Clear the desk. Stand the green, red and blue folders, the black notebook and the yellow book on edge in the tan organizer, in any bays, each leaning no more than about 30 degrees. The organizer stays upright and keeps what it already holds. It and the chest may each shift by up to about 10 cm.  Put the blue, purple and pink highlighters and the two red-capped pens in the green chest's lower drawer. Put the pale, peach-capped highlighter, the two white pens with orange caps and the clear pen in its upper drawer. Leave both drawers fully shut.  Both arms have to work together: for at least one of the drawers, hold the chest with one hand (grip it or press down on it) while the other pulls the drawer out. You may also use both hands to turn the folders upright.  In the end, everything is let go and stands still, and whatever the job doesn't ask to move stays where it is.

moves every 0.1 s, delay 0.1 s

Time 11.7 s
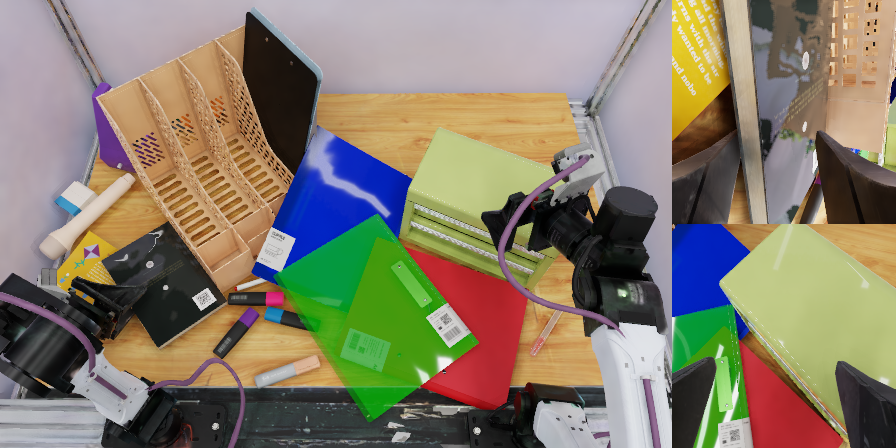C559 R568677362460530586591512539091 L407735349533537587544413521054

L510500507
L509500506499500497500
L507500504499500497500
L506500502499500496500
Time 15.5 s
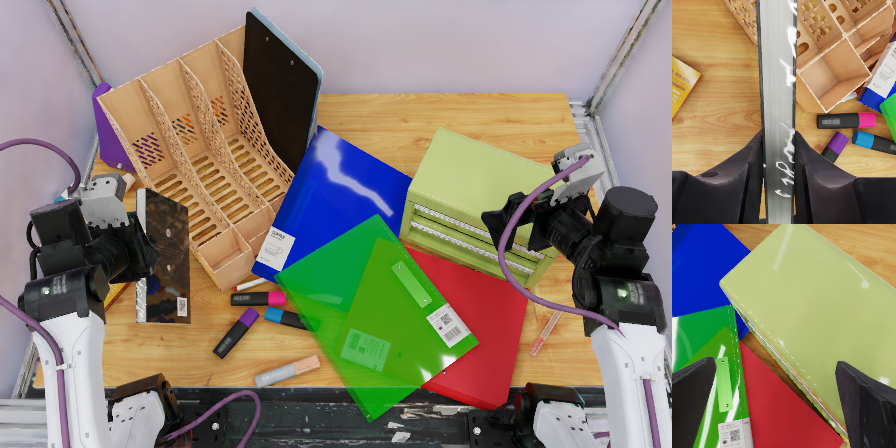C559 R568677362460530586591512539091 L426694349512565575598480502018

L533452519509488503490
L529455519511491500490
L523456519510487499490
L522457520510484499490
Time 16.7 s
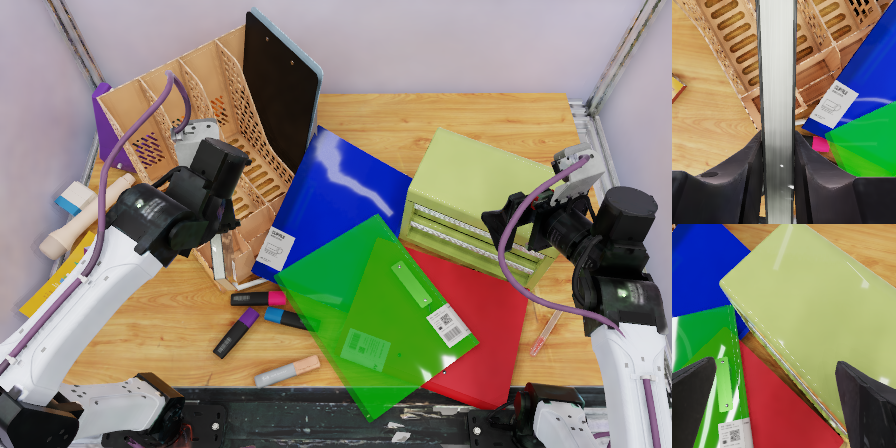C559 R568677362460530586591512539091 L454679361486567573599502517018

L509476535507482496490
L506479530507485495490
L503479525507486495490
L503477526507487495490
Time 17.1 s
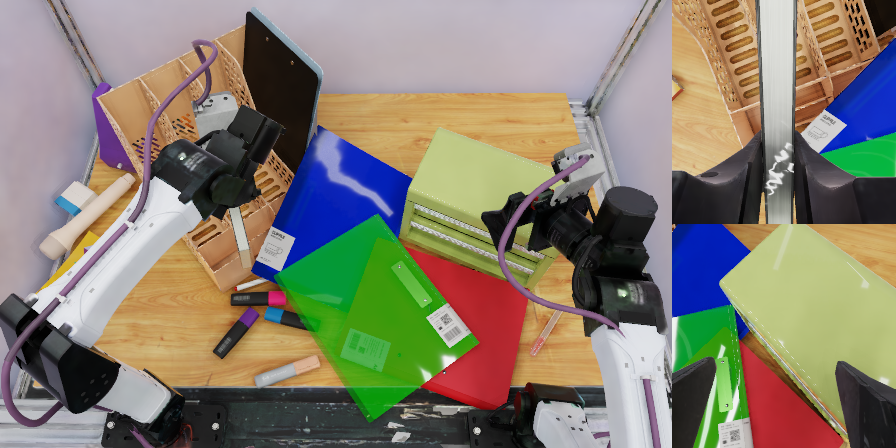C559 R568677362460530586591512539091 L458679370476568569596505528018

L503479528507487496490
L500483523507488496490
L498483519507489496490
L498482517507490496490
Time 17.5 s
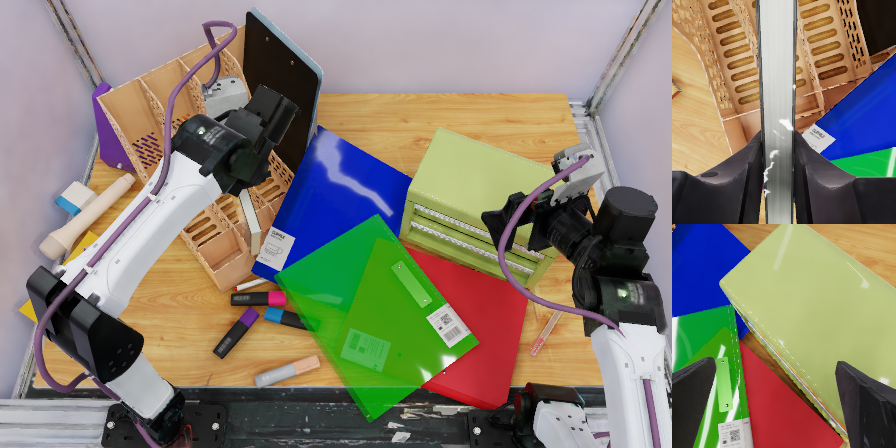C559 R568677362460530586591512539091 L460678377470569566593507536018

L498480517508491496490
L499481518508491496490
L499483517507491496490
L498483515507492496490
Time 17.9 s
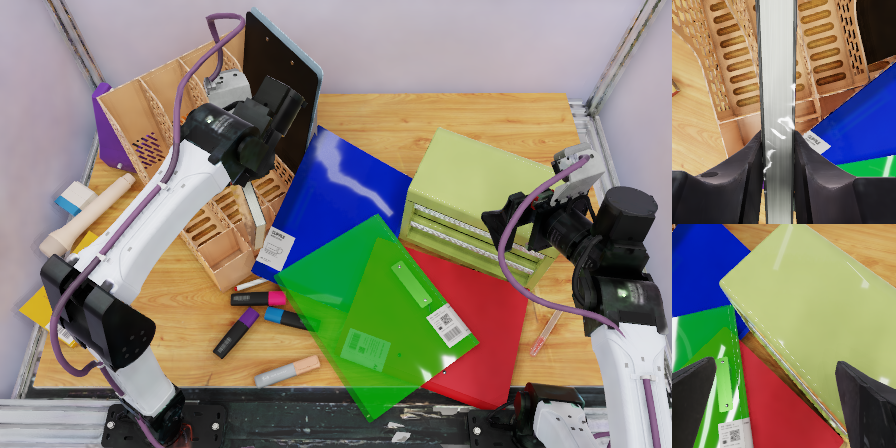C559 R568677362460530586591512539091 L461677380467569565592507539018

L497483512508493496490
L495483509508494496490
L495482508508494496490
L496482508508494496490
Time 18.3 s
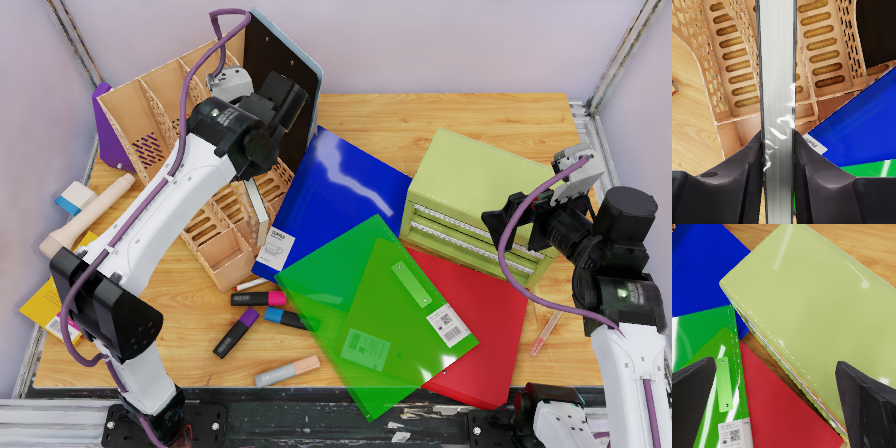C559 R568677362460530586591512539091 L461678381466569564591508540018

L496482508508494496490
L497483508508495497490
L498489506506496498490
L499495504503498499490
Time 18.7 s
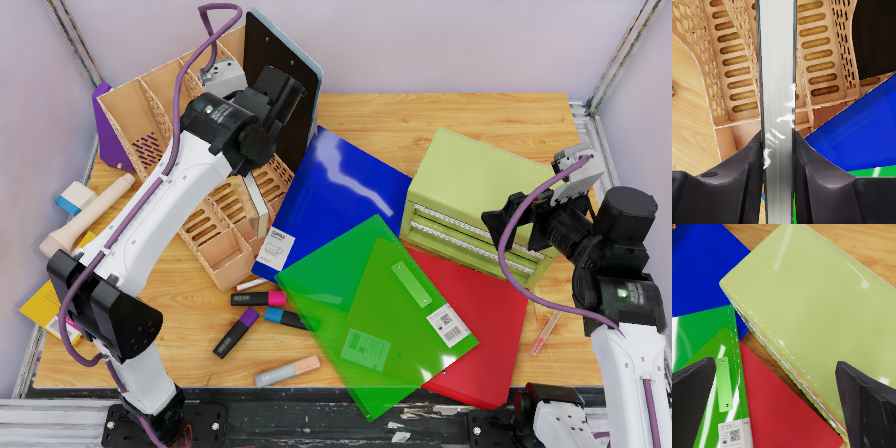C559 R568677362460530586591512539091 L460674382465567566590504544018

L501498502
L502498502
L502499502
L502499501
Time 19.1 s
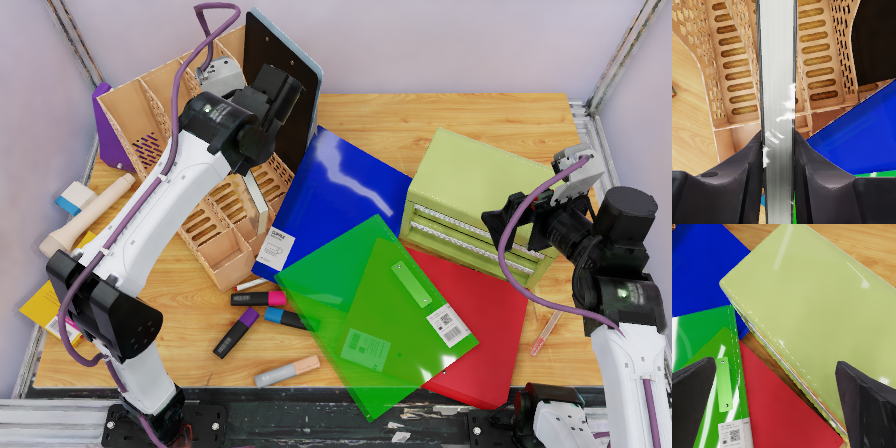C559 R568677362460530586591512539091 L460673383464566566589503546018

hold
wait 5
L492504512499497499490
L483506524497492499490
L476508534496489498490
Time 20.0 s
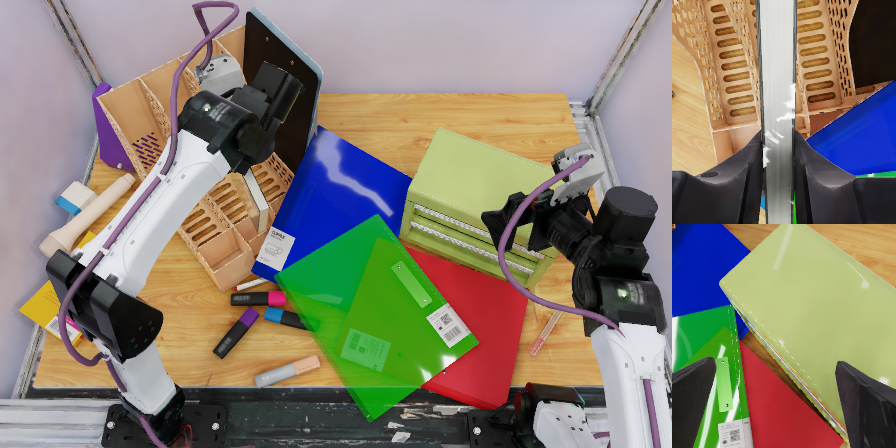C559 R568677362460530586591512539091 L459673384463565566588502547018

L474514536494490497490
L475522529491493497490
L482521518490496497490
L485524517489498495490
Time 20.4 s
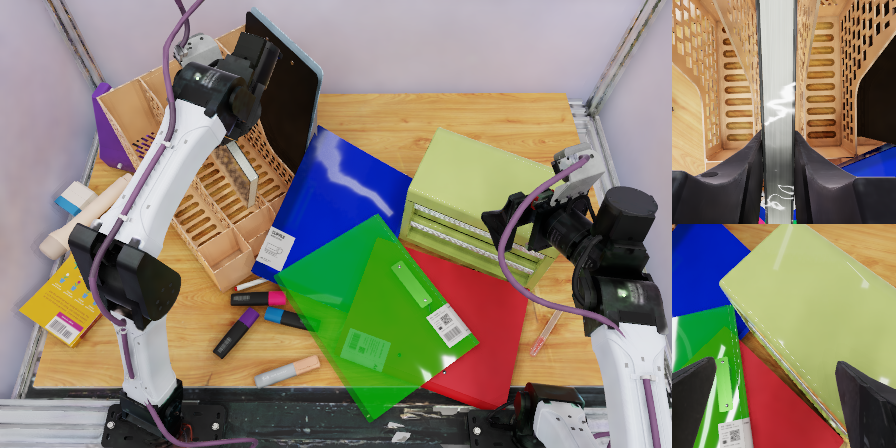C559 R568677362460530586591512539091 L451675397456566561581501558018

L487528517489500495490
L492524511489501495490
L496531508488502495490
L502534507488503494490
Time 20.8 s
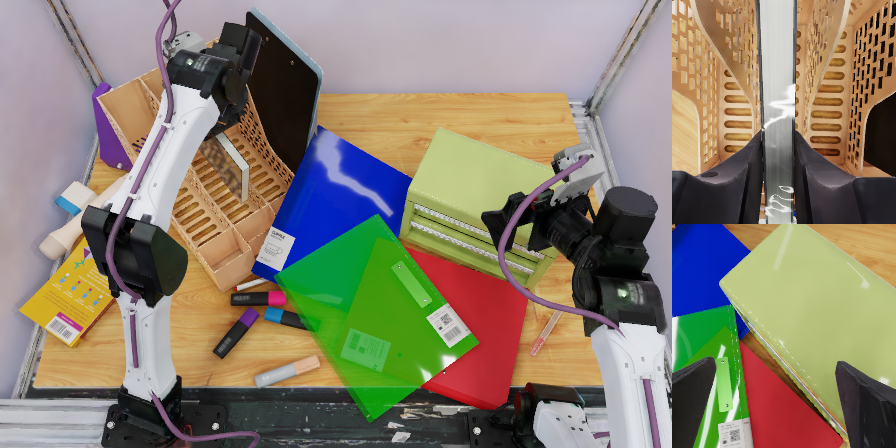C559 R568677362460530586591512539091 L444682405454571554578503563018

L508540504487504493490
L509542504487504492490
L509532502490503493490
L510528501492503493490
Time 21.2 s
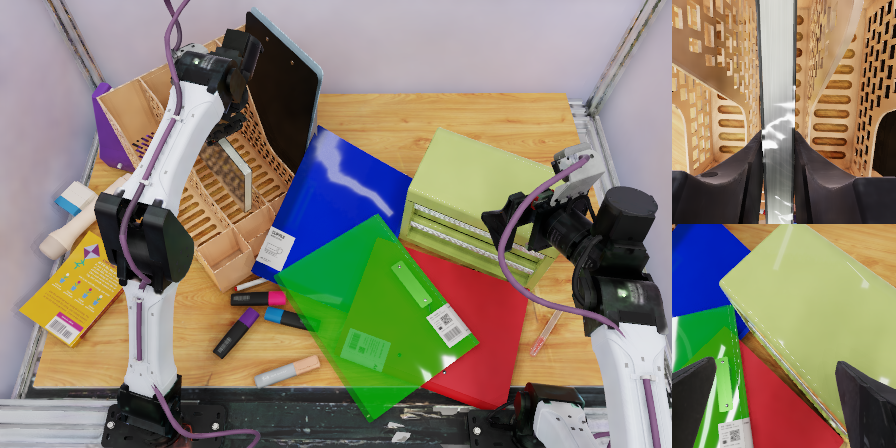C559 R568677362460530586591512539091 L444694408456578546578507563018

L511523501493503494490
L511522500494503494490
L509524499494502495490
L508522498495502495490
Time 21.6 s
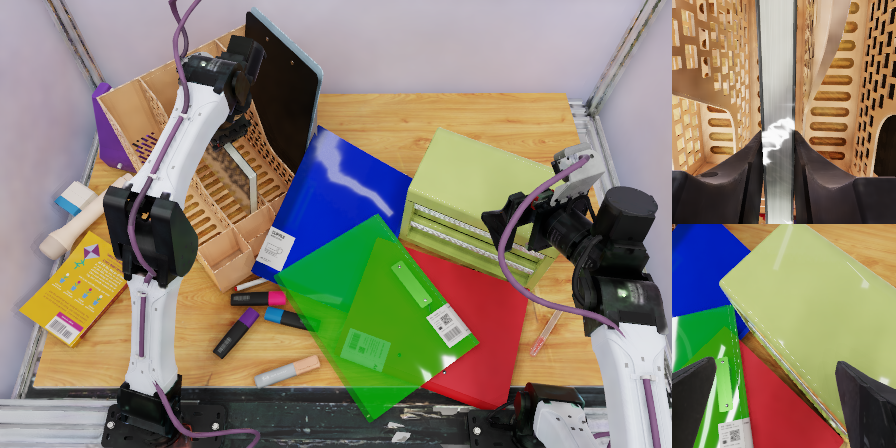C559 R568677362460530586591512539091 L446700410459580543578507562018

L506520496495502496490
L505519494494502496490
L505518493494502497490
L505518493495501497490
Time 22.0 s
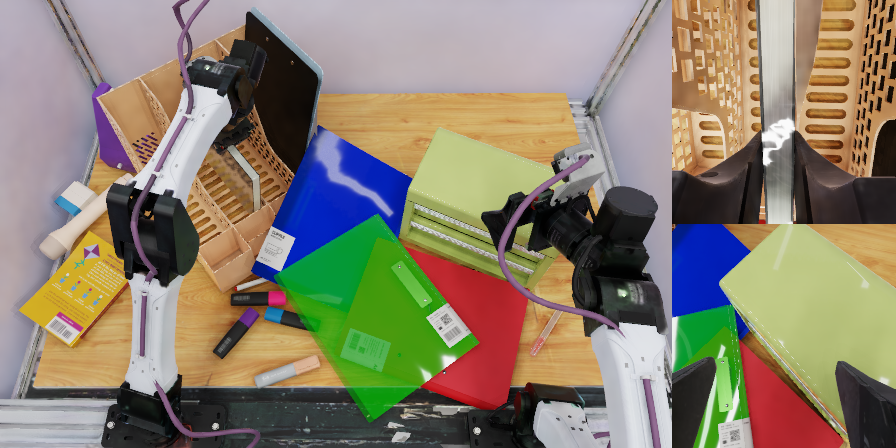C559 R568677362460530586591512539091 L446702411460581543579506562018

L505521493495501497490
L505521493495501497490
L505515493496502497490
L506513492495502496490
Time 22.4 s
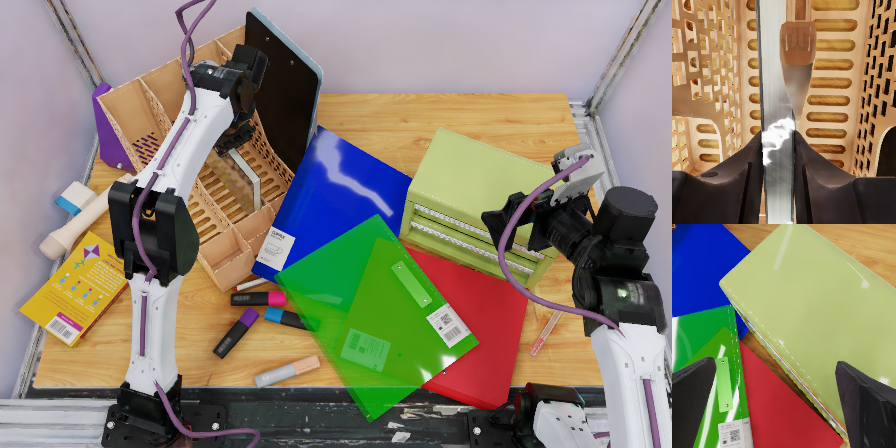C559 R568677362460530586591512539091 L446705411459580543578507562018

L507512490495502496490
L508512489494503495490
L508512489494503495490
L508511488494503495490
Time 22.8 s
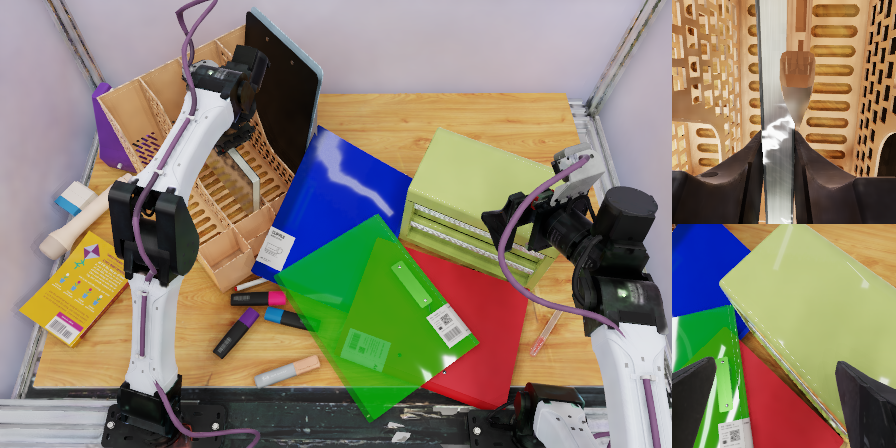C559 R568677362460530586591512539091 L445706412458579544578507562018

L508511488493503495490
L508510488493502495490
L507510488493502495490
L507510488493502495490
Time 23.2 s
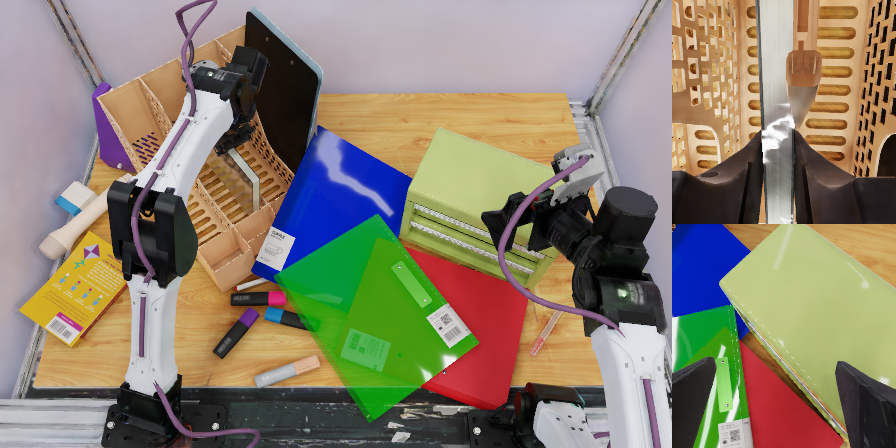C559 R568677362460530586591512539091 L445706412458579544578507562018

L507509490494502495490
L506510491494502497490
L505510492494501498490
L505510492494501499490
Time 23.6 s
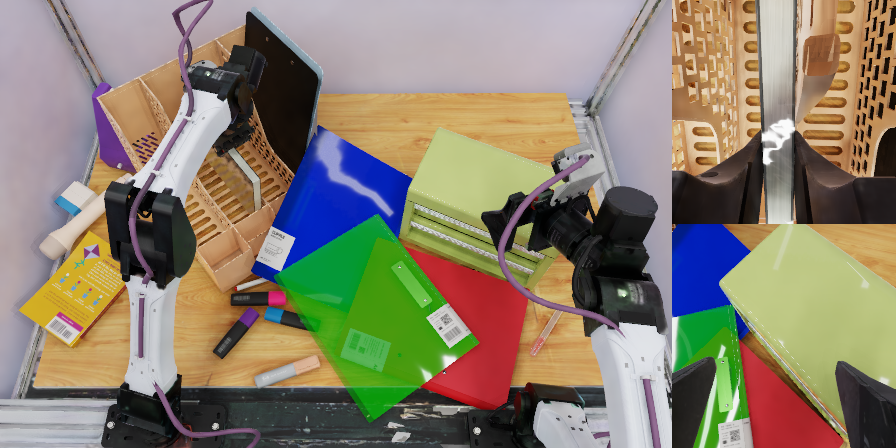C559 R568677362460530586591512539091 L446705412460580544579505562018

L505510492494501499490
L505510492494501499515
L504510492494501499515
L504510492494501499515
L502510492494501499500
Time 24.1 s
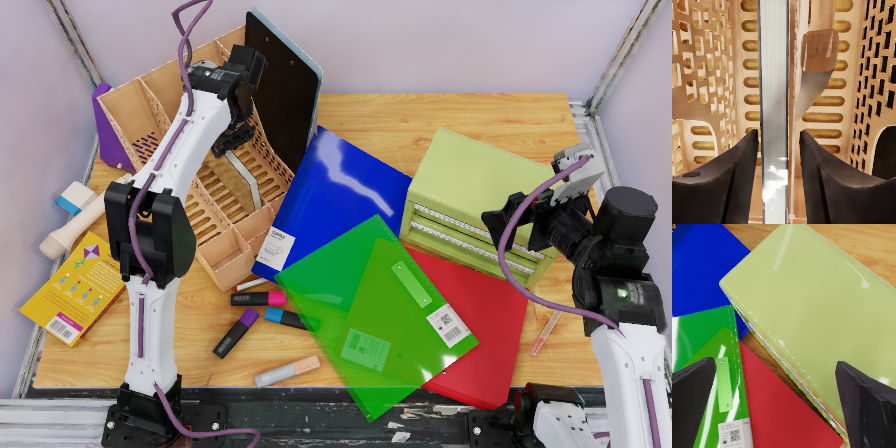C559 R568677362460530586591512539091 L446705412461581544579504562030

L501510493494501500500
L501511493494501501500
L501511493494501501500
L510499481494501502500
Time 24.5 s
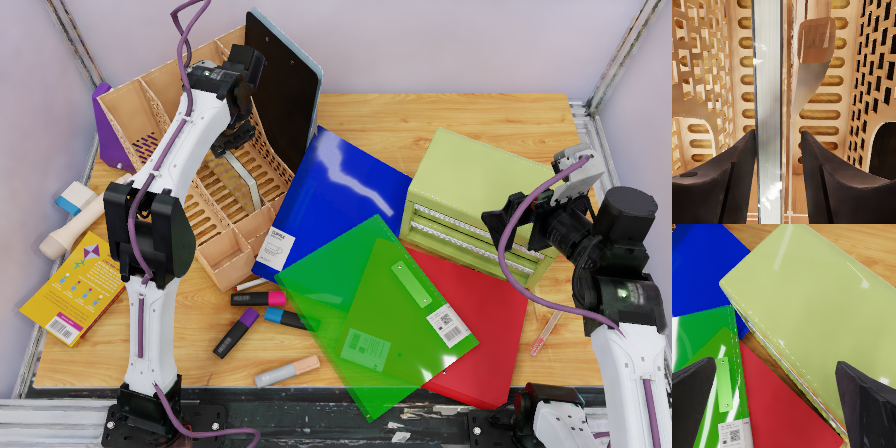C559 R568677362460530586591512539091 L447705412463581545579502561032

L519487469494501502500
L523477457494501502500
L524468449496501502500
L507460454502501503500
L488455459507500503500
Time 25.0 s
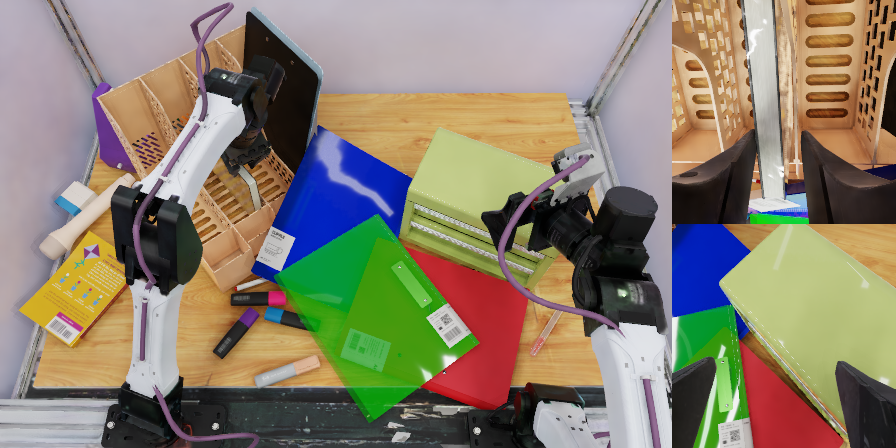C559 R568677362460530586591512539091 L457705399468588535582508556032

L478459471510499504500
L470466478511500504510
L466475482510501504510
L462482482509503504508
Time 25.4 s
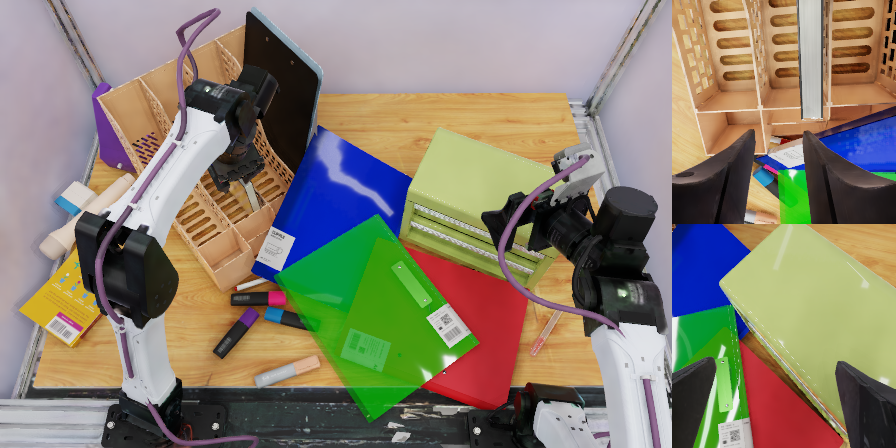C559 R568677362460530586591512539091 L454696384470588536584506554038

L468481493511502504500
L468478496513504503506
L467479495513506503506
L461483489511507503500
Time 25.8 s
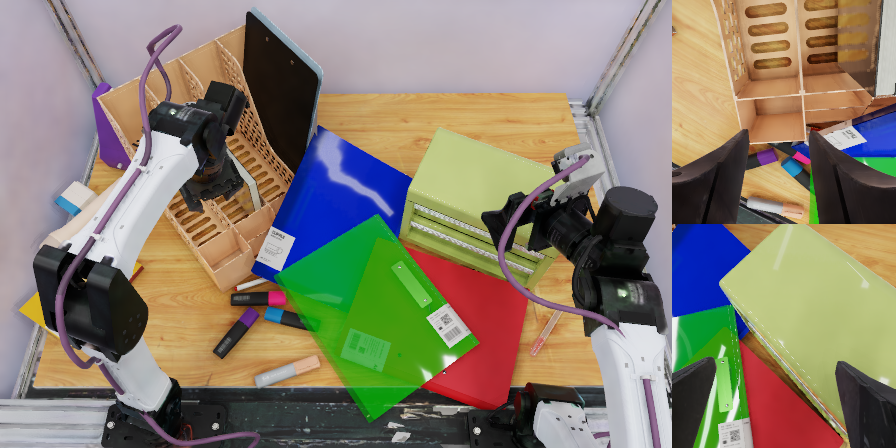C559 R568677362460530586591512539091 L446695374474589537586504552046

L468482497511505504500
L466484505511506503500
L462491511509508503500
L457497510507508503500
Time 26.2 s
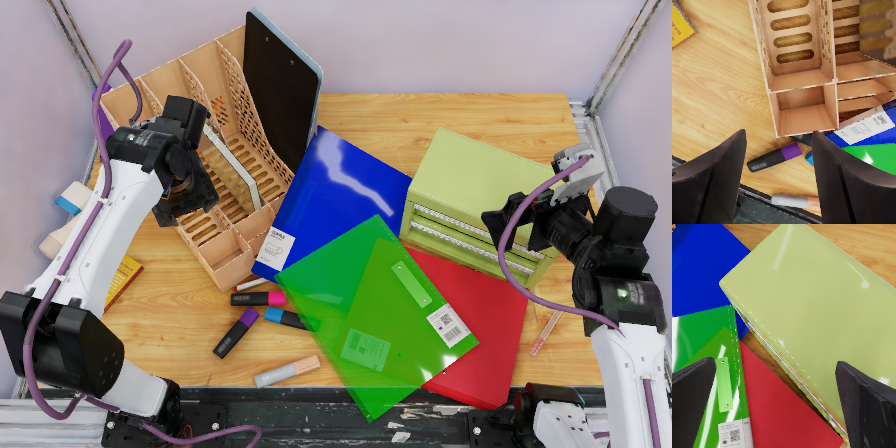C559 R568677362460530586591512539091 L439693367479589541588499547048

L453499515507510502500
L455498523508512501500
L453501528508513501500
L462500527508511503500
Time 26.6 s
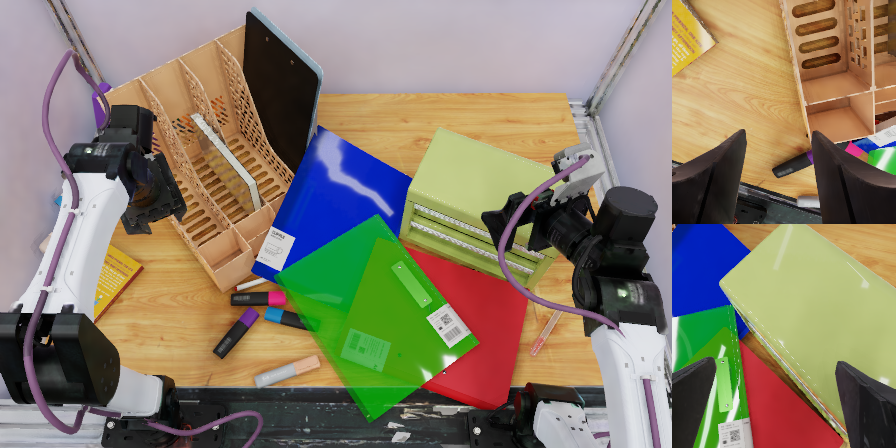C559 R568677362460530586591512539091 L427697366486591540590495542048

L462504528506512503500
L460508528504513503500
L452512529503513502500
L456507527504510504500
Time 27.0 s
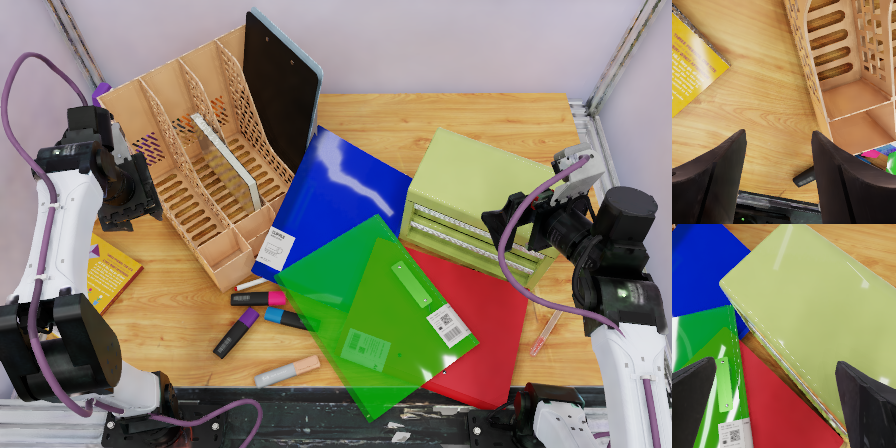C559 R568677362460530586591512539091 L416701369497591541594488533048

L457503530506511504500
L456499533508513504500
L448500535508513504500
L454501529507509505500
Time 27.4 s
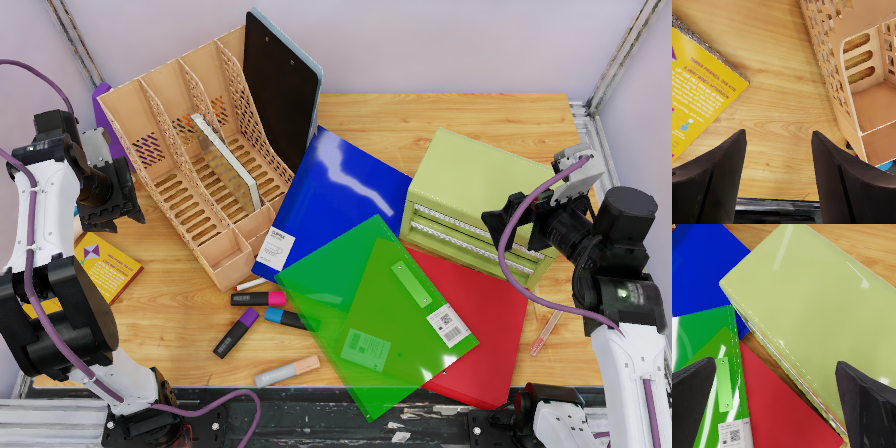C559 R568677362460530586591512539091 L407706372506592538595483525048

L460508530506510506500
L464512532505510506500
L465509533506509506500
L468516534506505507500
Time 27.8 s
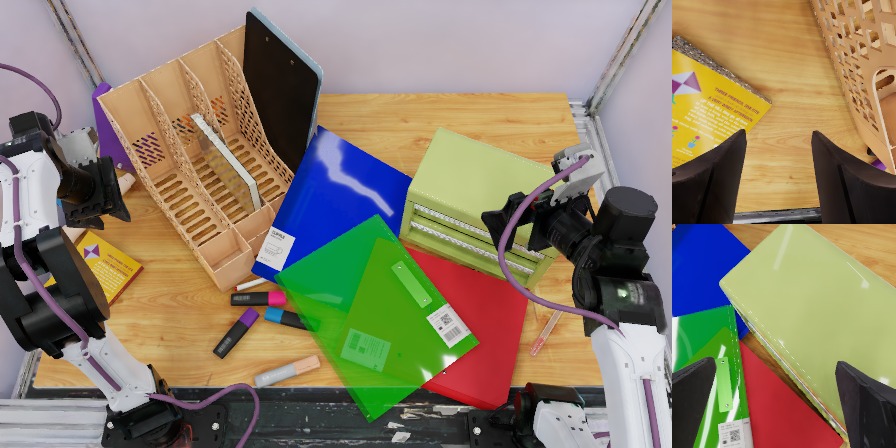C559 R568677362460530586591512539091 L400711375513592538596479518048

L476518532506504508500
L481516534506503509500
L483511529506502509500
L484511528505501509500
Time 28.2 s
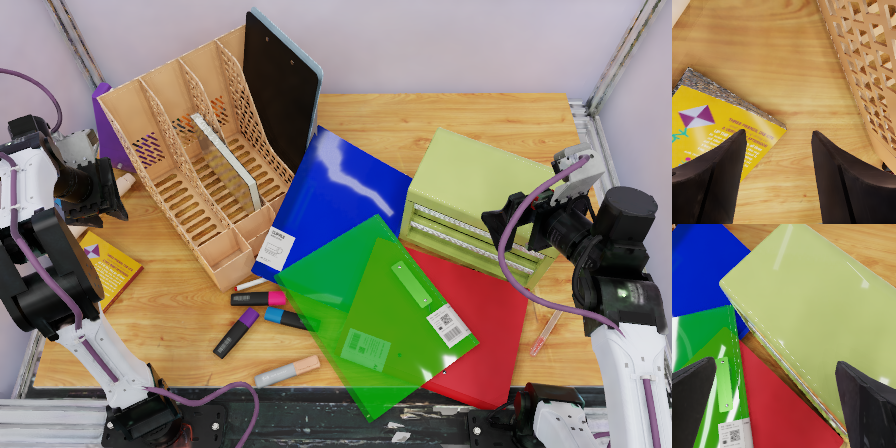C559 R568677362460530586591512539091 L395719380516591537596477515048

L486508527506501509500
L487509526505500509500
L487510524504500508500
L487510522504499508500
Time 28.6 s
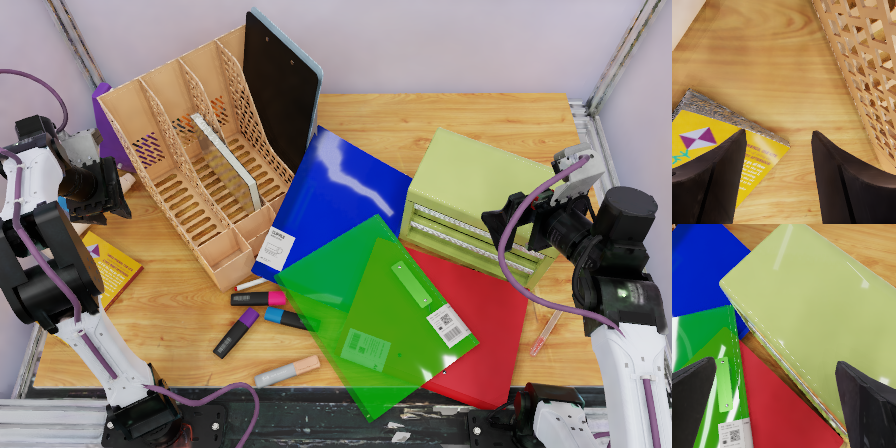C559 R568677362460530586591512539091 L395722384516591538597478513048

L487509520503499508500
L487508520504499508500
L488509519503498508500
L488509518503498507500
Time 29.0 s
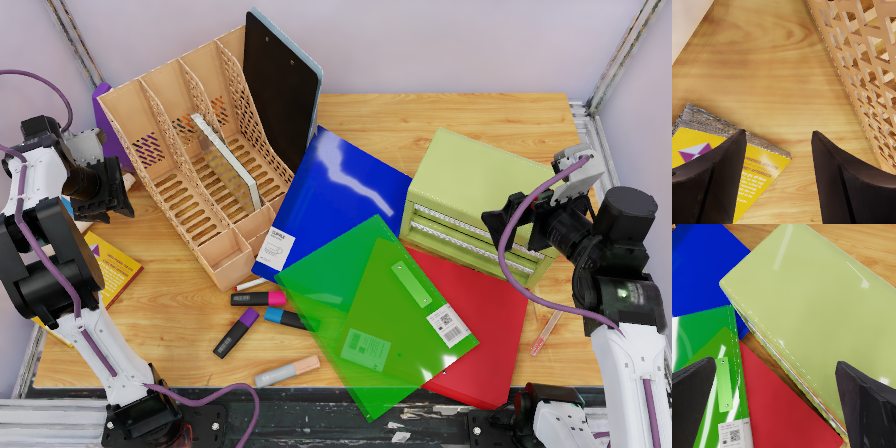C559 R568677362460530586591512539091 L395724386516591539597478512048

L488508516502498507500
L487507514502498507500
L487504512502498507500
L487503512502498507500
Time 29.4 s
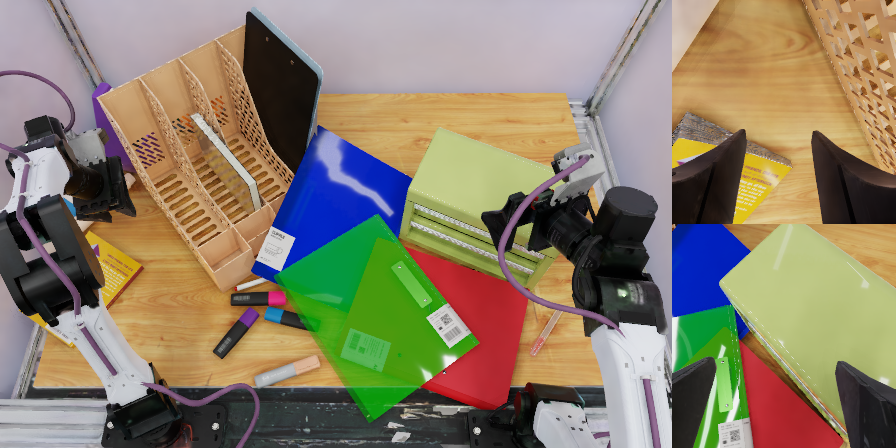C559 R568677362460530586591512539091 L395725387516590539597478512048

L488503512502498507500
L488503512502498507500
L488502511502498507500
L489500508501498506500
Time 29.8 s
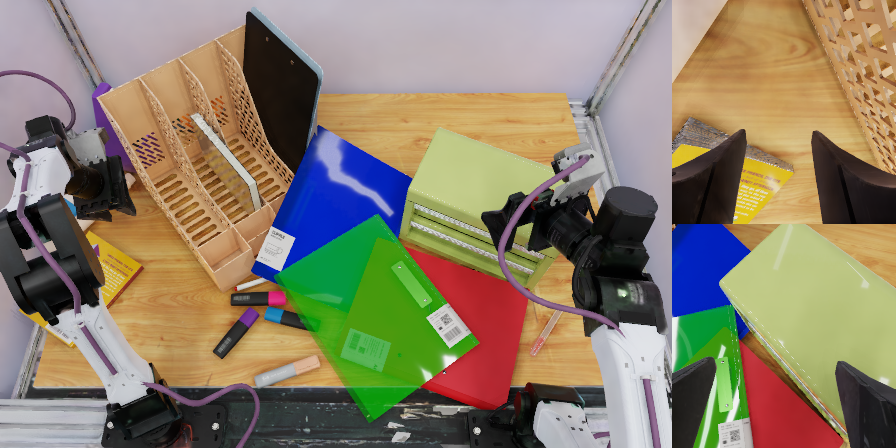C559 R568677362460530586591512539091 L395726388515590540597479512048

L491498506501499505500
L494496504501499503500
L496495504
L499496503
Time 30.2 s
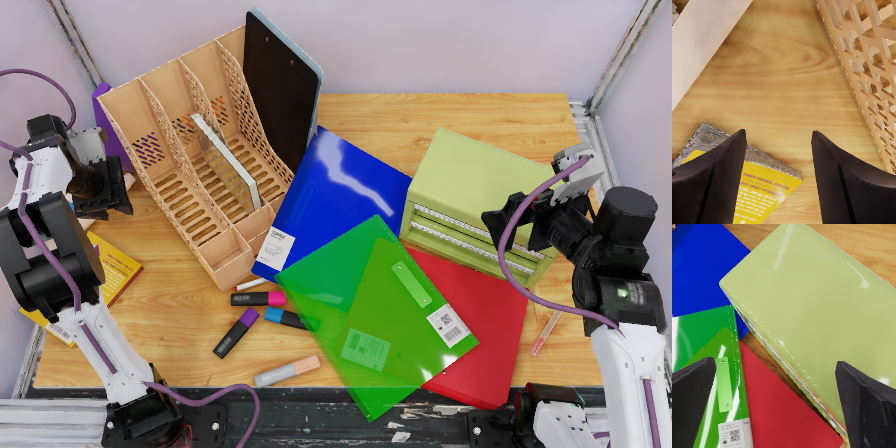C559 R568677362460530586591512539091 L393727390510591540598484513048

L500497501
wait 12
L501512499
L501525500
L500535498
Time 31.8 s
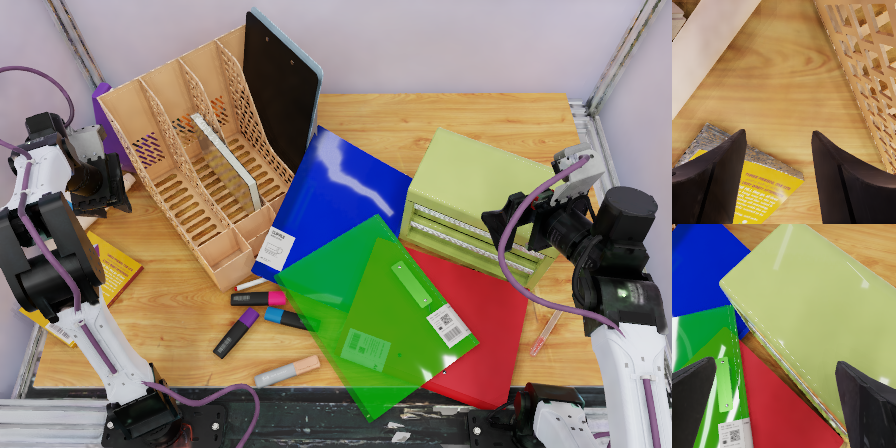C559 R568677362460530586591512539091 L392726390509591541598484513048

L499542496
L494535492499500501500
L490524489500501503500
L485513486500501505500
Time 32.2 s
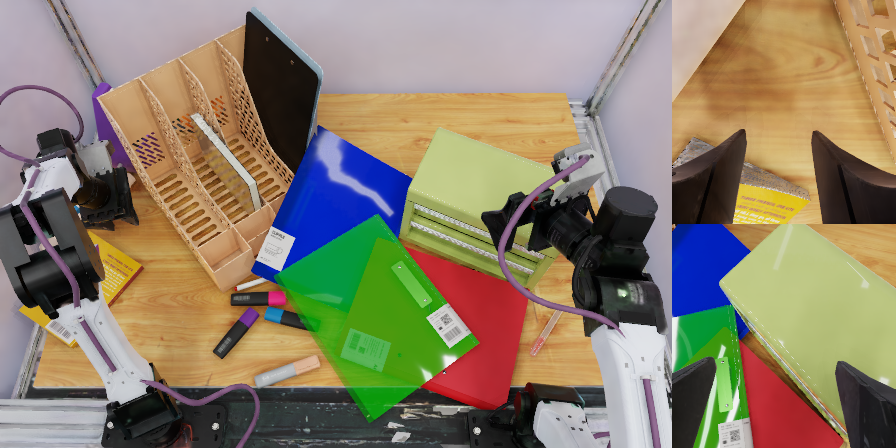C559 R568677362460530586591512539091 L393736388510592539598483513048

L481508482498501506500
L478504479498501507500
L478501478497501508500
L479502474496501509500
